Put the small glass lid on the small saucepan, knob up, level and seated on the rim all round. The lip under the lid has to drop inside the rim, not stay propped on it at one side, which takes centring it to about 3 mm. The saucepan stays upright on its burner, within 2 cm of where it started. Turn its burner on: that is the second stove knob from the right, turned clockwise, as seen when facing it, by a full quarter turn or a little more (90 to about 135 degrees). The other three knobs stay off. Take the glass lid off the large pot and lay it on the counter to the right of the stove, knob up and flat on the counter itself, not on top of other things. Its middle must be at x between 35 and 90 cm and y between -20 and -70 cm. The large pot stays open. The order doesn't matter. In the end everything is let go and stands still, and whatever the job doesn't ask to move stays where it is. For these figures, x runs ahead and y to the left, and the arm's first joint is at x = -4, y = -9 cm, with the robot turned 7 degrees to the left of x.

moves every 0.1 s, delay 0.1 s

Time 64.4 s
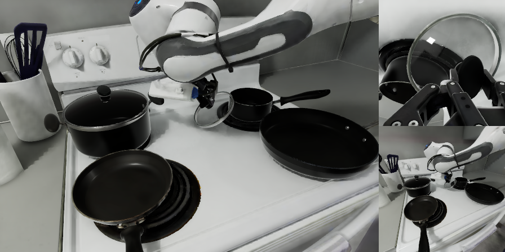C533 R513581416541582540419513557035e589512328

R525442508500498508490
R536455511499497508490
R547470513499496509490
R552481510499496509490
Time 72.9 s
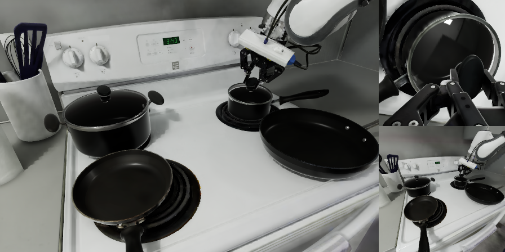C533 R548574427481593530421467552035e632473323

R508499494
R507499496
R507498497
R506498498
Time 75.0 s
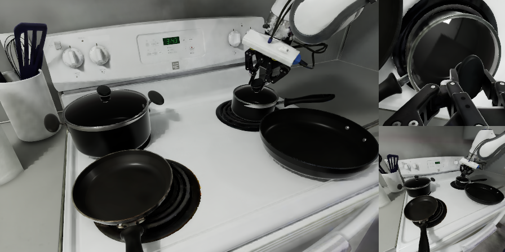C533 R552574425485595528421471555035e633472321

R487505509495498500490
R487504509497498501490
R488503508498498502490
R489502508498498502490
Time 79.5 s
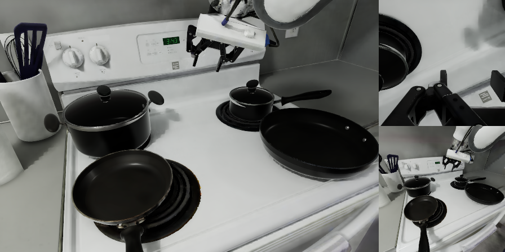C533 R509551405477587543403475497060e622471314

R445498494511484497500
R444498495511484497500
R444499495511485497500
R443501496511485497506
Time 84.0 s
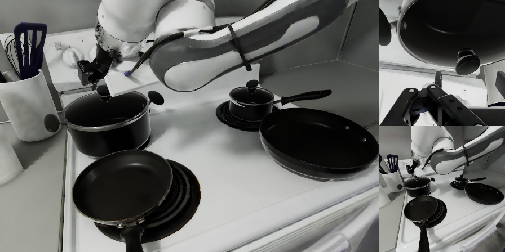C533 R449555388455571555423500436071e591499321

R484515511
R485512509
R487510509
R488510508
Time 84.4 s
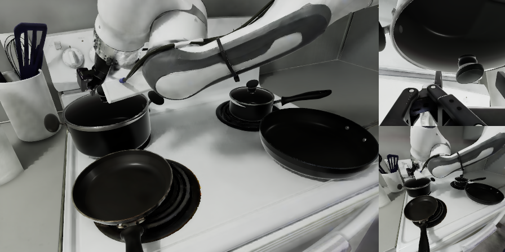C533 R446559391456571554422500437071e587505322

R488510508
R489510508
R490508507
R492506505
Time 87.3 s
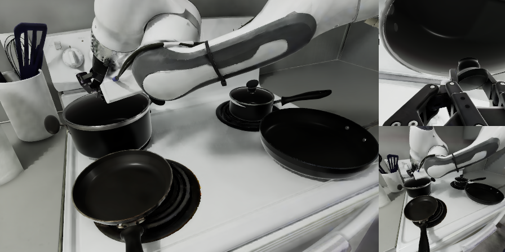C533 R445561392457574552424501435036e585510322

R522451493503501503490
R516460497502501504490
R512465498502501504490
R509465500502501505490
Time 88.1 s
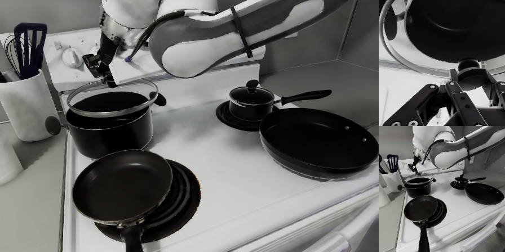C533 R451551390456573552423500436036e592497321

R498494499
R498502501
R498505503
R497504504
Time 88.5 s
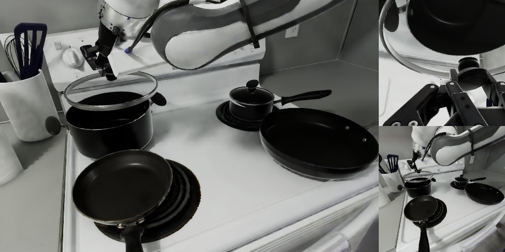C533 R452547388456572553424500435036e594495320

R497502504
R497500505
R496500505
R496500504
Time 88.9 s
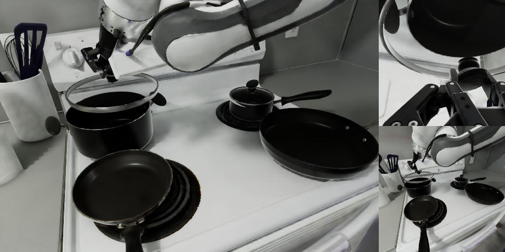C533 R452548388456572553424501435036e594495320

R496499503
R496499502
R496498501
R497499500
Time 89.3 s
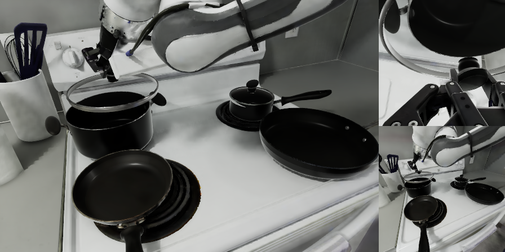C533 R452548389456572553423501436036e593496320

R497499499
R498500498
hold
hold
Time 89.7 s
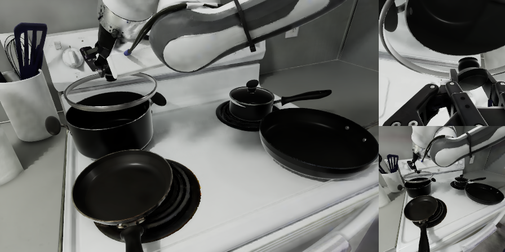C533 R451548389455572553423500436036e593496320

hold
R502500501
R502500501
hold
hold
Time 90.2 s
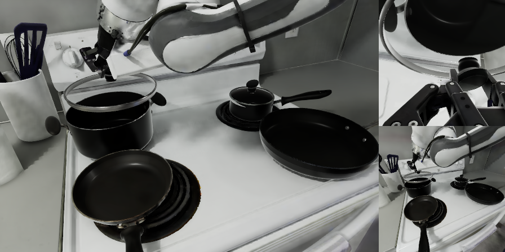C533 R451548389455572553423500436036e593496320

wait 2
R515499505
R529499511500501500490
R538499515500502500490
R549499517
R556499516499503500490
R559500513499503500490
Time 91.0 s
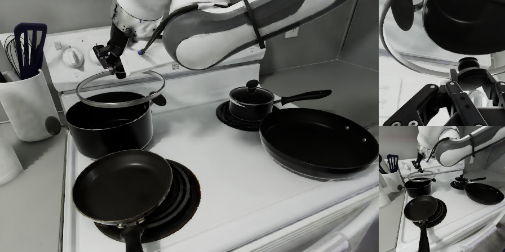C533 R457548395456571555423501437036e597493322

R561500510498504500490
R562501507498505500490
R561501506497505501490
R561501505497505501490
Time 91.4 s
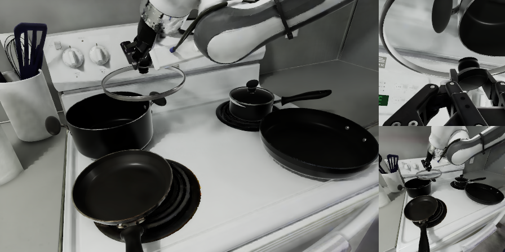C533 R468547402458571557422503438036e603487322

R562501505496505502490
R562501505496505502490
R562501506496505502490
R562501506496505502490
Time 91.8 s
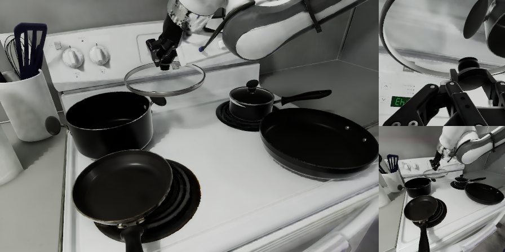C533 R484548409460571558419503441036e612480321

R561500505496505502490
R560500505497505501490
R560499505497504501490
R559499505497504501490
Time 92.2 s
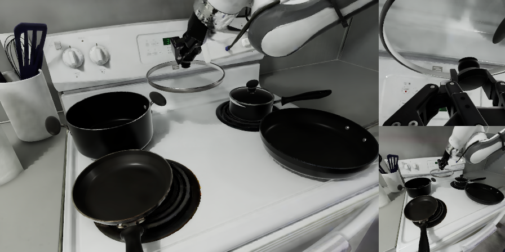C533 R498548414463572559417503445036e618475319

R559498506498504501490
R559498506498504501490
R558498506498504502490
R558498506498503502490
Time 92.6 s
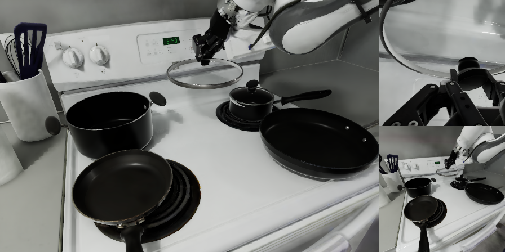C533 R512548420465572560415503447036e624472316

R558498506498504502490
R557497506498504502490
R557497506498504502490
R557496507498504502490
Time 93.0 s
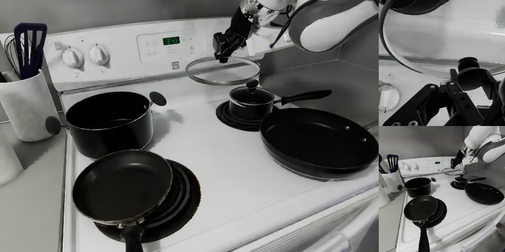C533 R525549426467572561414503450036e628469314

R556496507498504502490
R556496507499504502490
R556497507499504503490
R555497507499504503490
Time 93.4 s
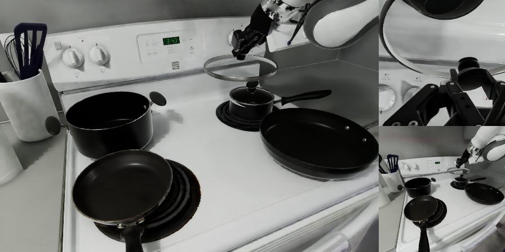C533 R539549431469573561412503452036e632468312

R555497507499505503490
R555496507500505503490
R554496507500505503490
R554496507500505503490
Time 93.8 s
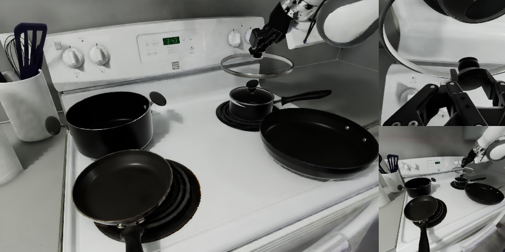C533 R553549437471573561411503455036e635466311

R554496508500505502490
R552495507500505502490
R552495507500505503490
R551495507500505503490
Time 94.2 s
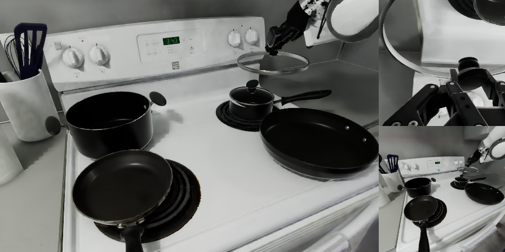C533 R567549443473574562409503458036e638466310

R551496508501505503490
R552496508501505503490
R552496509501506503490
R552496509501506502490
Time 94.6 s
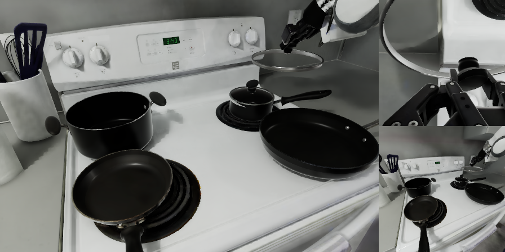C533 R581549448475574562408502460036e640465310

R552496509501506502490
R551496510501506502490
R550497510501506503490
R550497511501506503490
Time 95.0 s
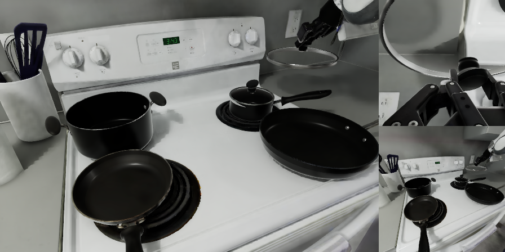C533 R595549453477574563407503463036e642465311

R549497513500506503490
R548498515500506503490
R546502519500506503490
R543507522500505503490
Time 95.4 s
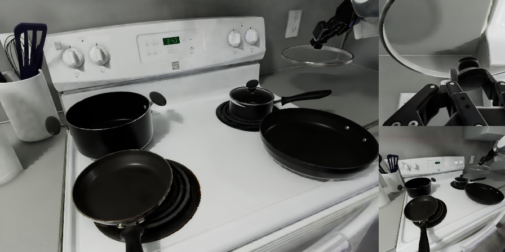C533 R607549457480574564406504466036e644465311

R541511524500505504490
R535520527499505504490
R530527529500504504490
R526531531500504504490
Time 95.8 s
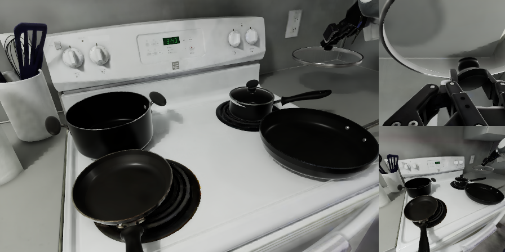C533 R619551462482574565405505469036e647467315

R519536531501504504490
R514538532501504504490
R510539532502503503490
R505540531502503503490
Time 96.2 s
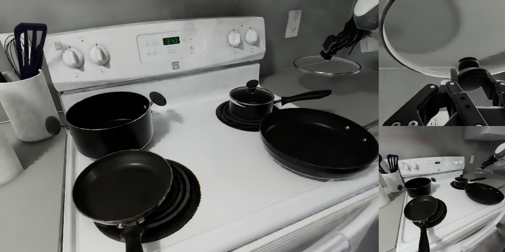C533 R626563470482575564405503470036e651473326

R503540531503503503490
R502538529503503503490
R503528523502503502490
R503523520502502502490
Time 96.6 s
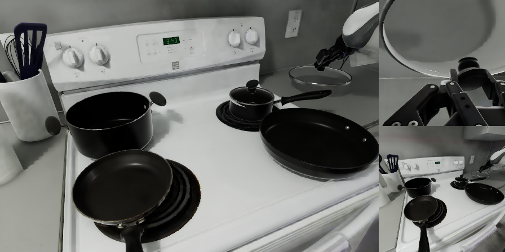C533 R626576477482575564405502470036e652481336

R504518517502503502490
R504514515503503502490
R504509511503503502490
R504509508502503502490
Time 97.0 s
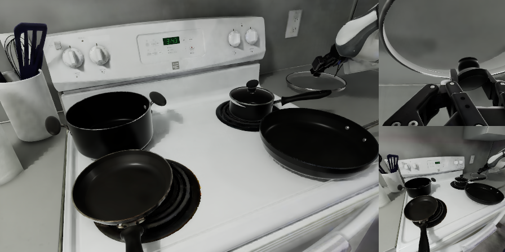C533 R626583481482575564405502470036e652486341

R504509505502503502490
R504509504502503502490
R504506503502503502490
R504506502502503502490
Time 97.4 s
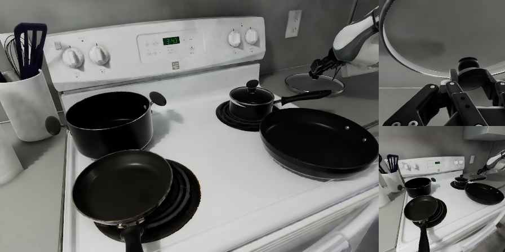C533 R626586482482575564405502470036e652489343

R503506502502503502490
R503507501502503502490
R503507501502503502490
R504505501502503502530
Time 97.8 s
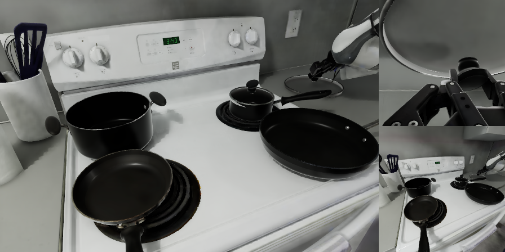C533 R626588483482574564405502470036e653490344

R504504500501503502530
R504504499501502502530
R503514492498502502522
R503527485495502502512
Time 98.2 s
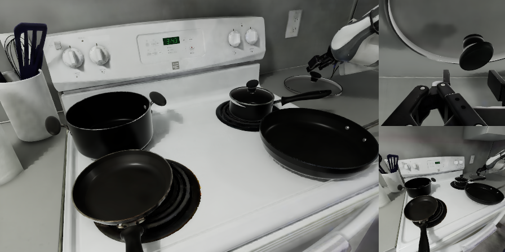C533 R626581487482570569404504471058e652490344

R503533482494502502500
R503532482494502502500
R503525486495502502500
R504513492497502502500
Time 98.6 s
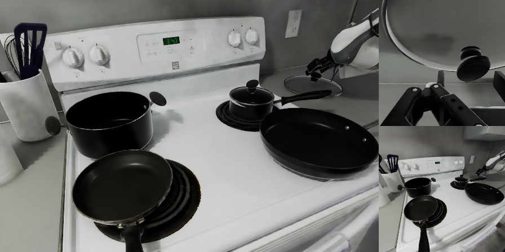C533 R626587484482573566404503471066e653490344

R502503497
R500497500
R498496501
R497496500
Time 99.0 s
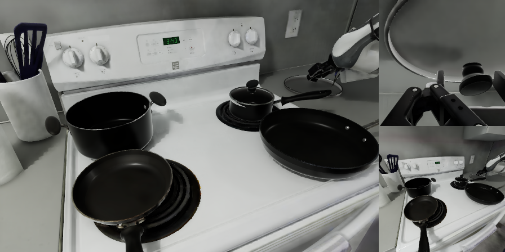C533 R627590483482574565404502472066e653491345

R498497500
R500498500
R501498500
R501498500
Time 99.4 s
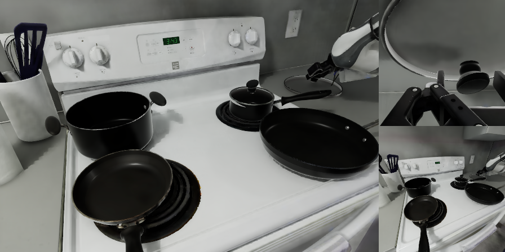C533 R627589483482573565404501472066e653491345

hold
hold
R501486495
R502474491
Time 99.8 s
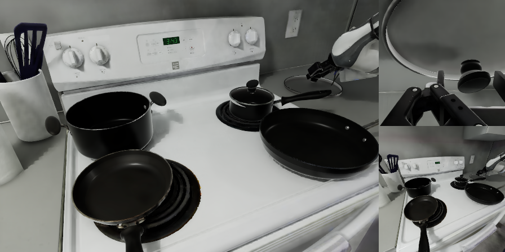C533 R627589483482573566404501472066e653490344

R501459484500499500500
R499449476500499500500
R491445471501498500500
R483445467502497501500
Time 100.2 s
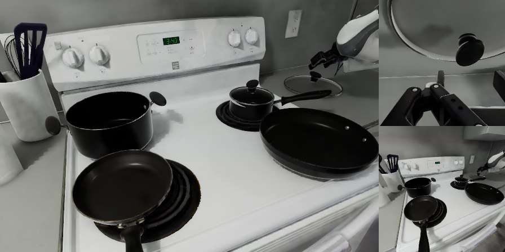C533 R627576482481571568404501473066e654485339

R475449466503497501500
R471453466504496501500
R467459469505497501500
R465464472506497501500
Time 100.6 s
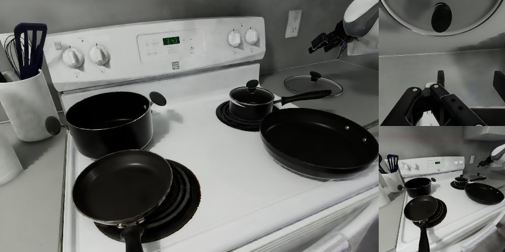C533 R618559475477566571405499470066e653476330

R463473477506497500500
R462480481506498500500
R463484484505499501495
R460488487505499502492
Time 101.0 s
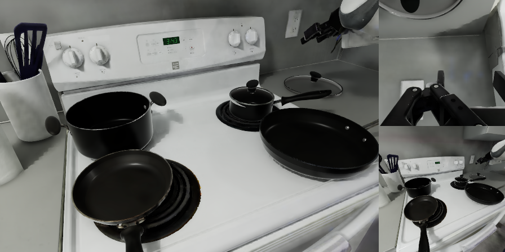C533 R605550469473561574406499466065e650472324

R459490489505500502494
R460492491505500502500
R458493492505500502500
R457493493505500502500
